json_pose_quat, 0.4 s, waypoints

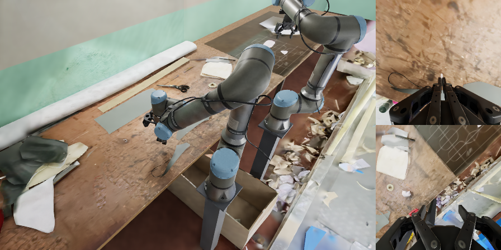R 246 -714 357, -1 0 -100, -70 -72 0, 87. L 381 298 54, 0 0 -100, 43 -90 0, 6. Camera -257 819 962, 48 -54 -69, -75 -67 0
{"right": {"position": [0.246, -0.714, 0.357], "rotation": [0.001, 0.927, -0.375, -0.003], "gripper": 0.087}, "left": {"position": [0.381, 0.298, 0.054], "rotation": [0.002, 0.976, 0.219, 0.000], "gripper": 0.006}}

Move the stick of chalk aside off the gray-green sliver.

{"right": {"gripper": 0.088}, "left": {"position": [0.402, 0.307, 0.020], "rotation": [0.002, 0.976, 0.218, 0.000], "gripper": 0.000}}
